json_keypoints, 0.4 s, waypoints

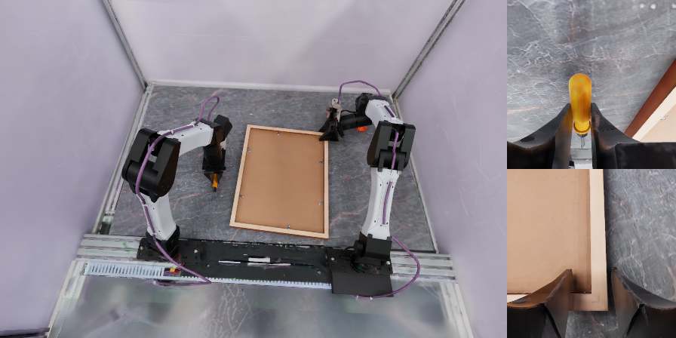R 492 -216 30, 5 87 -49, 99 -9 -7, 38. L 262 186 33, -1 1 -100, 3 -100 -1, 16. Camera -166 33 910, 48 2 -88, 6 -100 1
{"right": {"points": [486.5, -320.8, 87.9, 463.2, -213.3, 31.6, 521.3, -218.7, 27.6]}, "left": {"points": [263.4, 185.7, 153.0, 262.5, 168.6, 32.9, 261.6, 204.3, 33.2]}}

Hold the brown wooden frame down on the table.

{"right": {"points": [491.5, -319.2, 82.3, 467.6, -214.0, 22.5, 524.8, -217.6, 20.8]}, "left": {"points": [257.5, 193.6, 192.4, 269.7, 182.9, 73.1, 269.7, 202.9, 73.0]}}
